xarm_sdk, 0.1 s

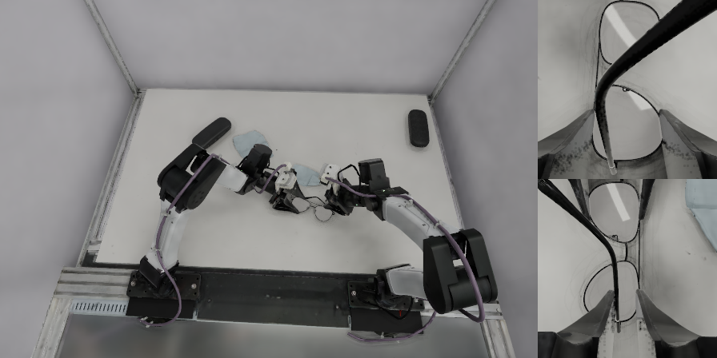R 249 -151 71, 30 71 -63, 93 -37 2, 16. L 268 -71 18, -35 -91 -23, -93 36 0, 50. Camera -182 -12 960, 49 4 -87, 5 -100 -2
right.set_servo_cartesian([248.6, -150.7, 70.6, 178.5, -50.6, 69.4])
right.set_gripper_position(153)
left.set_servo_cartesian([268.3, -71.5, 17.5, 179.8, -76.4, -110.8])
left.set_gripper_position(460)

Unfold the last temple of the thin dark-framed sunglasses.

right.set_servo_cartesian([244.3, -151.5, 66.6, 181.2, -49.3, 67.4])
right.set_gripper_position(158)
left.set_servo_cartesian([267.6, -70.7, 13.1, 177.0, -75.6, -107.6])
left.set_gripper_position(64)
